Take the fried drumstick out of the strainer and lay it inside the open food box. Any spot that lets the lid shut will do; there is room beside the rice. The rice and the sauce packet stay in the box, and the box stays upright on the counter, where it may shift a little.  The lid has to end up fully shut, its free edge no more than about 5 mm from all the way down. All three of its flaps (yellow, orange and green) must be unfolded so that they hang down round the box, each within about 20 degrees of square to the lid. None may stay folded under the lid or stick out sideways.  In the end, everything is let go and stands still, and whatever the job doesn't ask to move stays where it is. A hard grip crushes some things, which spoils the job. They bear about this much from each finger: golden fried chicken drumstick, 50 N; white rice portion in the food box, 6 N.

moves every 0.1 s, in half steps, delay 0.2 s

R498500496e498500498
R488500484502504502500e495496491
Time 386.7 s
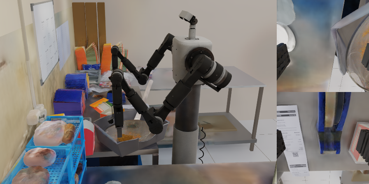C521 R451694782500600502489498599080e507683799 L475682565502600499487501599080e524678580

R480502467502510504500e492494485
R473502451501514506500e489492477
R471504436501516506500e485488470
R469506422503518506500e482486466
R468506412503520508500e480484462
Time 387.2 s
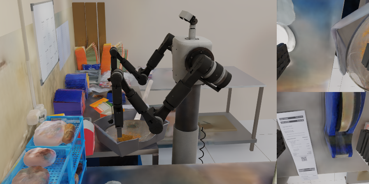C521 R449696774499600503497497600080e506682796 L475682565502600499487501599080e524678580

R469504404503520510500e481482458
R471504400505522513500e481480458
R474504396504522515500e481478458
R478504395504522517500e481476458
R479502399502522516500e481476458
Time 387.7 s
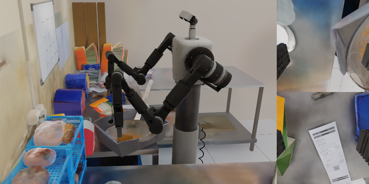C521 R443699751493599508520494598080e502678786 L475682565502600499487501599080e524678580

R483502405502520516500e482474460
R486500412502518518500e484476462
R489500420502516518500e486478466
R490498432500514516500e487478472
R492496447500510514500e489482477
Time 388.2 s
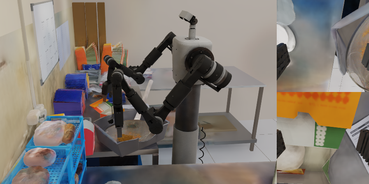C521 R440702727482597513541495591080e498673777 L475682565502600499487501599080e524678580

R492496463501508512500e492486483
R493496477499504508500e495490489
R491494489e496494496
R492492497
R492492499
